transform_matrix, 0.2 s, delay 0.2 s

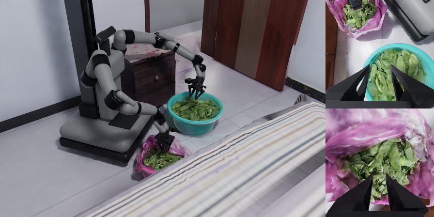R 405 -159 161, 9 -8 -99, 96 -24 11, 31. L 466 218 314, -18 -47 -86, -83 54 -12, 51. Camera 827 -1398 1346, -27 78 -56, 94 33 0
right matrix: 0.249 0.965 0.088 0.405 0.967 -0.242 -0.081 -0.159 -0.056 0.105 -0.993 0.161; gripper: 0.031
left matrix: -0.523 -0.833 -0.180 0.466 -0.697 0.540 -0.472 0.218 0.490 -0.121 -0.863 0.314; gripper: 0.051

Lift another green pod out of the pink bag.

right matrix: 0.555 0.832 -0.008 0.416 0.821 -0.549 -0.159 -0.146 -0.136 0.082 -0.987 0.138; gripper: 0.045
left matrix: -0.522 -0.833 -0.181 0.467 -0.698 0.540 -0.471 0.218 0.491 -0.120 -0.863 0.314; gripper: 0.052
